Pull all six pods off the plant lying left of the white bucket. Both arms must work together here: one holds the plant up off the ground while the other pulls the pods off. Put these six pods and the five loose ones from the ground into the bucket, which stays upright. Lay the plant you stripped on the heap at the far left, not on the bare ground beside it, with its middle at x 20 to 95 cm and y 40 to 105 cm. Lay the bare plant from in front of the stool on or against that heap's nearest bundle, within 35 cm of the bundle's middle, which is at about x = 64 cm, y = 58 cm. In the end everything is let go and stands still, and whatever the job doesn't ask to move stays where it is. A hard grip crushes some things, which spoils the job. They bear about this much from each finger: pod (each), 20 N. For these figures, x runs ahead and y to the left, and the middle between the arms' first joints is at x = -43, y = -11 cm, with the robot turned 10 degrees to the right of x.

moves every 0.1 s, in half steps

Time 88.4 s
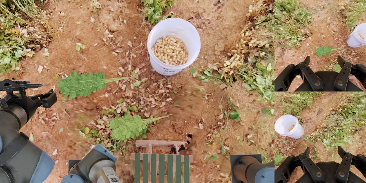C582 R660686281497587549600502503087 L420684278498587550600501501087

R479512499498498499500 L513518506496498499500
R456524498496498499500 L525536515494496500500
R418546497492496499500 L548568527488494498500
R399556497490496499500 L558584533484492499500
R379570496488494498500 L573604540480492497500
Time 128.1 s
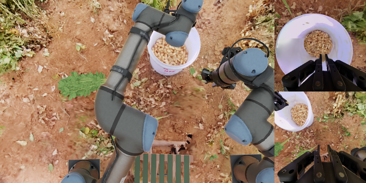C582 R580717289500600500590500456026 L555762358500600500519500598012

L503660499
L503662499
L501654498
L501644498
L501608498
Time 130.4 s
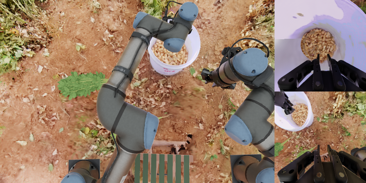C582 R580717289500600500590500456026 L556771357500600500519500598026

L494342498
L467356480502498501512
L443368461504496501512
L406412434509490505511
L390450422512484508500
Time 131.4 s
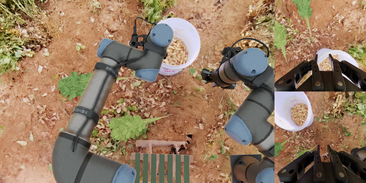C582 R580717289500600500590500456026 L515746329490599513502487599038

L380550418512484508500
L388574425511484506500
L394586432509486505500
L402602441509488505500
L407608445509490505500
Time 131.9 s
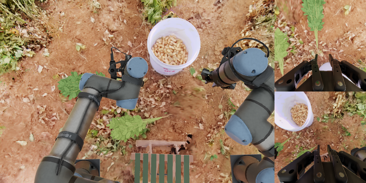C582 R580717289500600500590500456026 L490764312484597519491479597038

L419616459509490505500
L426618468509490505500
L443616487505492504500
L454612497
L471592509
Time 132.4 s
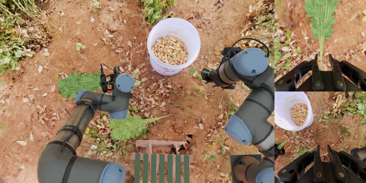C582 R580717289500600500590500456026 L476790308480595523486474596038

L480576510
L492540506
L496518501
hold
hold
L497524503499502502493
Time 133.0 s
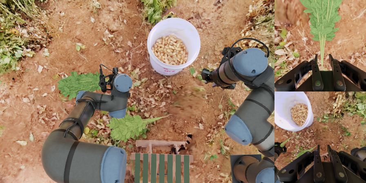C582 R580717289500600500590500456026 L475797309480595523486474596038

L493546508499502502493
L490560511499500502494
L489554513
L490546511
L490540509
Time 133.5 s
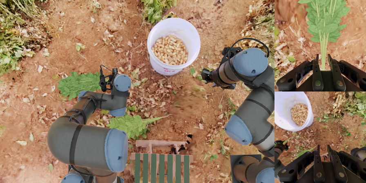C582 R580717289500600500590500456026 L473809311479595522487474596031

L495522507
L499510504
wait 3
L500502500
L499504502
L499506502
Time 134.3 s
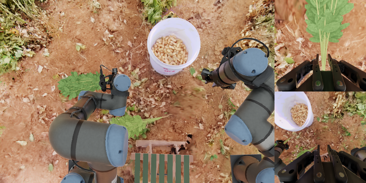C582 R580717289500600500590500456026 L472811312479595522487474596031

L499506504
L497504501
L497504503
L499504502
L499506502
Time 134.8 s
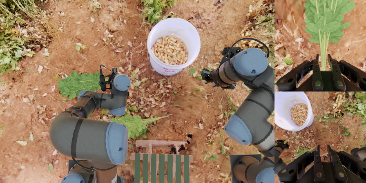C582 R580717289500600500590500456026 L472812312479595522487475596031

L499504502
L499506502
L499504502
hold
hold
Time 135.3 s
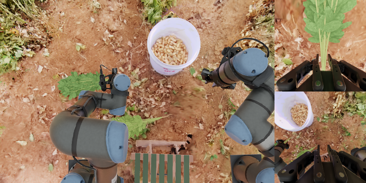C582 R580717289500600500590500456026 L472813313479595522487474596031

hold
hold
L500500500500500500469
L500500500500500500469
L500500500500500500471
L500500500500500500480
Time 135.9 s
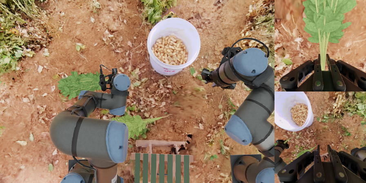C582 R580717289500600500590500456026 L472813313479595522487474596020

L500500500500500500480
L500500500500500500480
R474494489504500501500 L501472498
R450486480505500504500 L503446497
R409474462508498507500 L510400491
R387466453509498510500 L513380486
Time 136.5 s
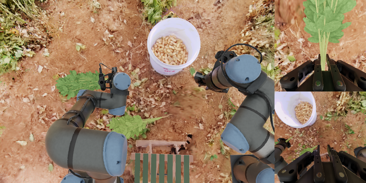C582 R573715286498600502590503457026 L472805312479595522487475596019

R363460442513498511500 L528360474497508484490
R360456441514498513500 L540360465491516470490
R356458440514498513500 L557362450486524449490
R356458440513498513500 L566370443480528440490
R361462442513498511500 L578380434480530434490
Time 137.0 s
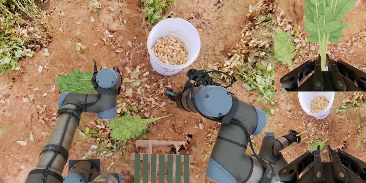C582 R537705271487598514590518460026 L484771302514598513496488599019

R367462444513498511500 L584386428480530436490
R396474458510498508500 L577410431482528437490
R420484468506498506500 L566430443480528436490
R460496486 L555452451480530434490
R481498493 L554458455481530432490
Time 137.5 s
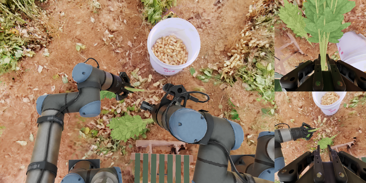C582 R518700262481596519589525463026 L501754287562578488517501599019

L552466454481530432490
L552466454480530434490
L547470455481528438490
L544474458482526443490
L535482467485520457490
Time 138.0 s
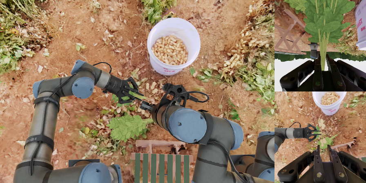C582 R518700263481596519589525463026 L511747277585536463540502592019

L528486474490516467490
L515492486495508484490
L508496494498502493490
hold
hold
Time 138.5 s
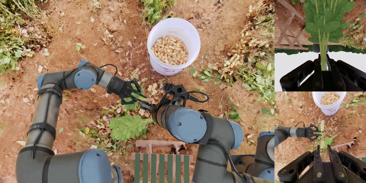C582 R518700263481596519589525463026 L514745275587526458544500590019

hold
hold
R495520502499502497500
R490540505498502495500
R489554509
R491554507
